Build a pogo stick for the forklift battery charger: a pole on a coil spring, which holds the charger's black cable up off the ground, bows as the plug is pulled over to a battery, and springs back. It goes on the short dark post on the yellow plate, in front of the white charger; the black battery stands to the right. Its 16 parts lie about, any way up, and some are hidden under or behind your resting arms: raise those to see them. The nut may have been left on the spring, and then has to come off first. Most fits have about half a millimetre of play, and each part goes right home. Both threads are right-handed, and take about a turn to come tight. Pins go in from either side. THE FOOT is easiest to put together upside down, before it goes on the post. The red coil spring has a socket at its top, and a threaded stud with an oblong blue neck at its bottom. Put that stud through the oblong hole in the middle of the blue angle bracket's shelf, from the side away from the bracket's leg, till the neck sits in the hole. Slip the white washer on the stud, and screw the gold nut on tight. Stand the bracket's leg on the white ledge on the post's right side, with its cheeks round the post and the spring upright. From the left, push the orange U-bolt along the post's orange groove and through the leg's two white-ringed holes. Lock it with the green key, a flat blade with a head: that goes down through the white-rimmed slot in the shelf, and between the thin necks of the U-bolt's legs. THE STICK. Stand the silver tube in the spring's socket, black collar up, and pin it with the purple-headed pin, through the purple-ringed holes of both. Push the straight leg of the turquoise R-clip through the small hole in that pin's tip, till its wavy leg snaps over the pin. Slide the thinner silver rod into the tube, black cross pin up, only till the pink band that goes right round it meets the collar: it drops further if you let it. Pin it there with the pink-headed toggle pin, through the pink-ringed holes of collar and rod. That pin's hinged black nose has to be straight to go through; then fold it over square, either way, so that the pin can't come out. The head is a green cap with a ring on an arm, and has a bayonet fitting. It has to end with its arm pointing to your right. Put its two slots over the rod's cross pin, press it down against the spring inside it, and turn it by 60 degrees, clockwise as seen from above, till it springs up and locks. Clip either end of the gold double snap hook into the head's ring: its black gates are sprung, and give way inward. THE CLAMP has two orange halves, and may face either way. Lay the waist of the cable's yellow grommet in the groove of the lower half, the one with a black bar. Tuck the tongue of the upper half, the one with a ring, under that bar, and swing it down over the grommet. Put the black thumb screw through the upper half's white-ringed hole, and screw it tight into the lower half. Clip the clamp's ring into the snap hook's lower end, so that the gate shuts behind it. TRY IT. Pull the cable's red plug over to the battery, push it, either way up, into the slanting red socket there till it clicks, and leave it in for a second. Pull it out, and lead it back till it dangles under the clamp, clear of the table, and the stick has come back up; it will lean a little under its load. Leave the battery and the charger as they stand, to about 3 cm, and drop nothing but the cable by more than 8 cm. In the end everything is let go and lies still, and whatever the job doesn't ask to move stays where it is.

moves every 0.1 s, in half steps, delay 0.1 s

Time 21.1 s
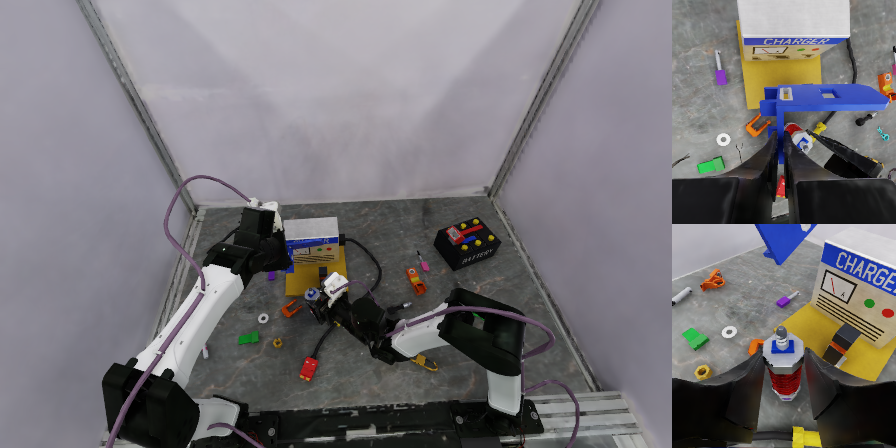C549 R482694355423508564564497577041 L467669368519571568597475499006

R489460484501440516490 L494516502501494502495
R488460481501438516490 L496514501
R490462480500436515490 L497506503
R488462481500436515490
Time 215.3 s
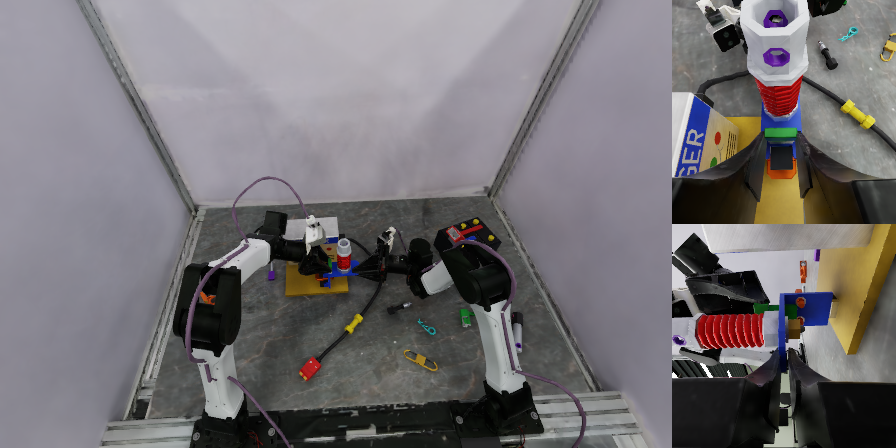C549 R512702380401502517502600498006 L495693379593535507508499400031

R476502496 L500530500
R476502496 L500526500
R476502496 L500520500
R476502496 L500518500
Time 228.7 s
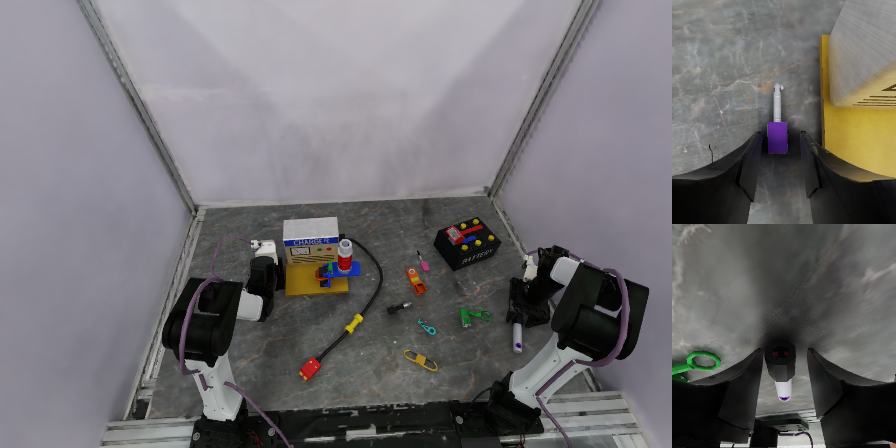C549 R631723347502600509593501463046 L446720389492550586599499510042

R495496497 L495522483492500502500
R495496497 L495522483492500502500
R495496497 L495522483492500502500
R495496497 L495522483492500502500
R495496497 L495522483492500502500
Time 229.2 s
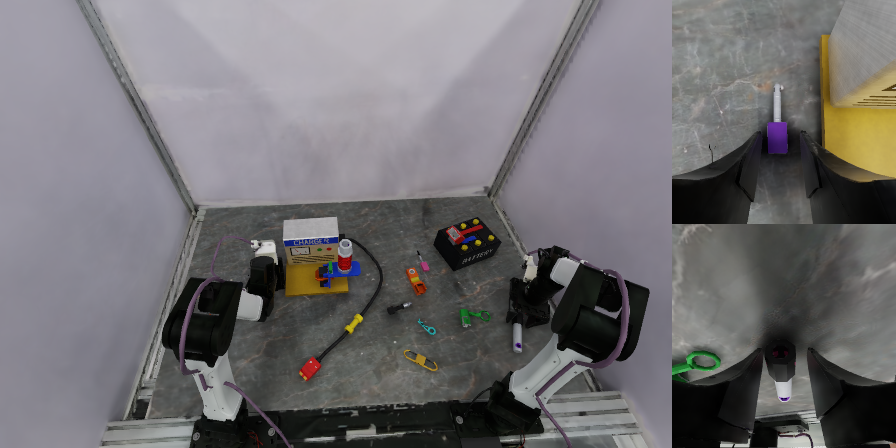C549 R631723347502600509593501463046 L446720389492550586599499510042

R498496499 L495522483492500502500
L495522483492500502500
L495522483492500502500
L495522483492500502500
L496522485492500502500
L495522483492500502500
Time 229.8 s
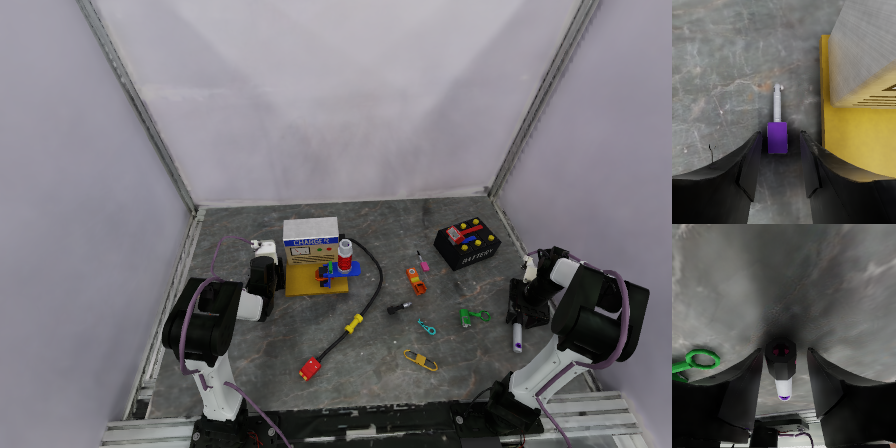C549 R630723346502600509593501463046 L446720389492550586599499510042

R501496502 L495522483492500502500
R501496504 L495522483492500502500
R501498504 L495522483492500502500
R503498503 L495522483492500502500
R503498503 L495522483492500502500
R503498503 L495522483492500502500
R503498503501500498460 L495522483492500502460
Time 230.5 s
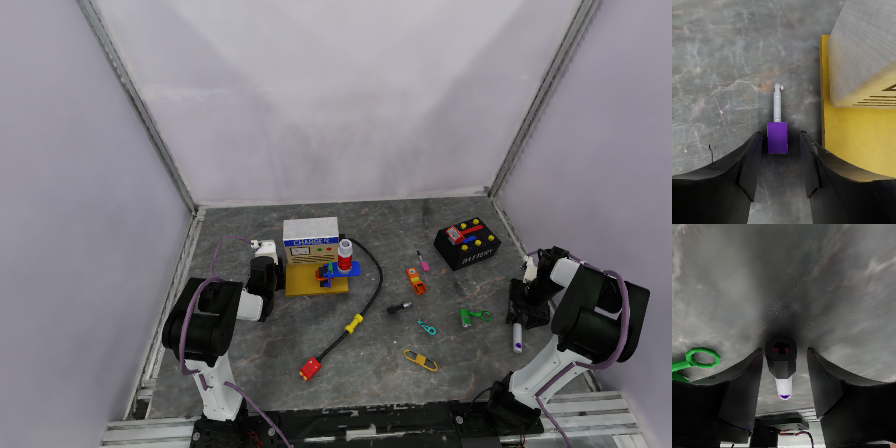C549 R630723346502600509593501463046 L446720389492550586599499510042

R503498503501502498460 L495522483492500502460
R501498504502500499465 L495522483493500504473
R501500504502500499474 L495522483493500504482
R501500504500500500474 L495522483493500504482
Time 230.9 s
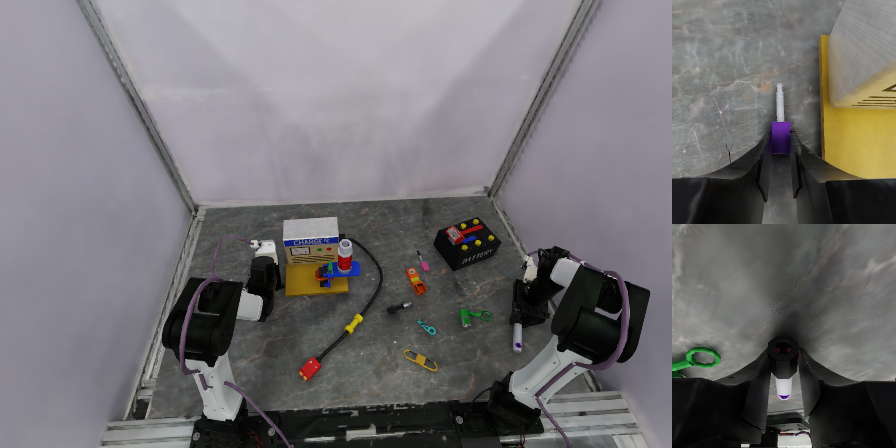C549 R630722346502600509593501463027 L446720389492550586599499510019

R501500504500500500474 L495522483493500504482
L495520483493500504490
L495520483492500502490
R491462505504498501490 L494482479496506509490
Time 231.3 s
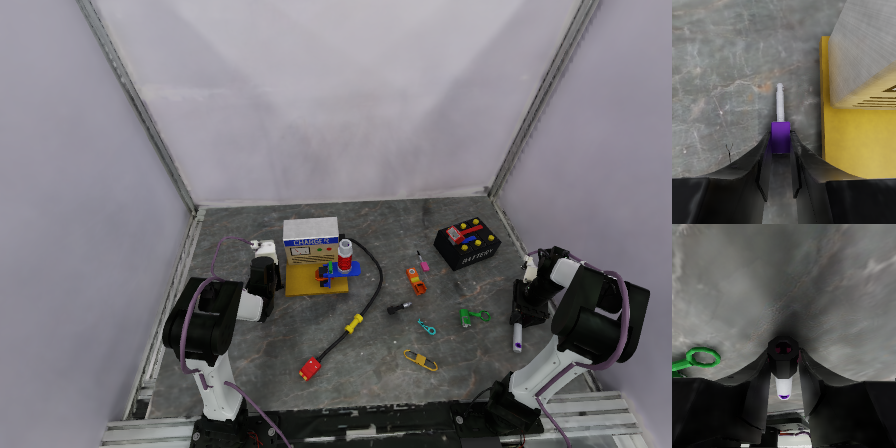C549 R630722346502600509593501463027 L446720389491549587599499511019

R481424506507494504490 L494444473502512514490
R452402514517482510490 L493430462512522526490
R426396525527472515490 L495420462524532533490
R403410524531464522490 L507404481541542534490
